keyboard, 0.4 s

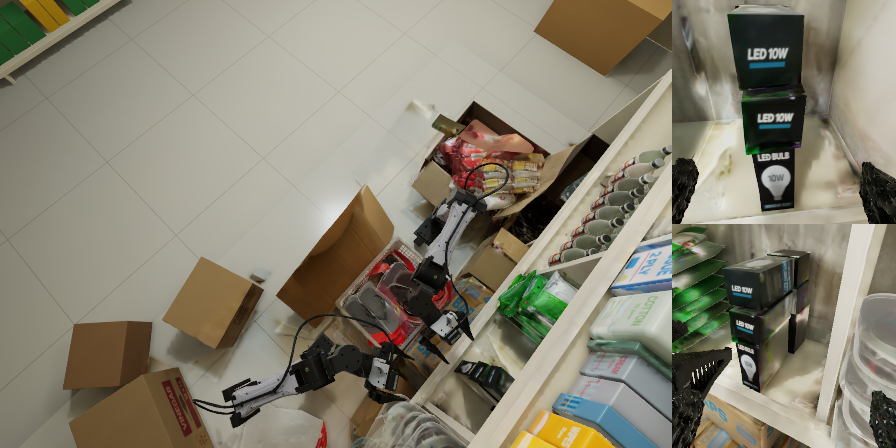R 173 917 -113, 95 15 -28, -28 -1 -96, 93. L 331 971 -46, 63 13 -77, -78 2 -63, 94. Camera 1640, 0 95 30, 100 0 0

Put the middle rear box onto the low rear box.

L> a1
